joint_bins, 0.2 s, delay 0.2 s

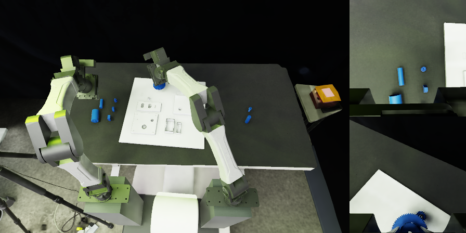R joints 31 140 124 -30 1 1, 523 67 67, 60 35 -72, 51 -86 0, 29. L joints 15 93 74 -39 8 12, 371 336 128, 55 1 -83, 1 -100 0, 28. Camera -172 -42 878, 52 3 -85, 3 -100 -1

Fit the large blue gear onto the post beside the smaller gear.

128 128 127 128 128 128 0 128 128 128 128 128 128 96
